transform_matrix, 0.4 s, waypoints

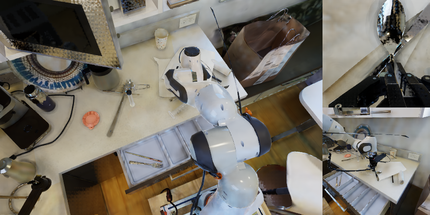R 600 -97 26, -1 -3 -100, -100 -8 2, 11. Camera 108 236 1030, 40 -15 -90, -35 -94 0
matrix: 0.085 -0.996 -0.014 0.600 -0.996 -0.084 -0.032 -0.097 0.030 0.016 -0.999 0.026; gripper: 0.011

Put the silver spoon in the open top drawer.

matrix: 0.075 -0.997 0.000 0.607 -0.997 -0.075 0.000 -0.092 0.000 0.000 -1.000 0.023; gripper: 0.000
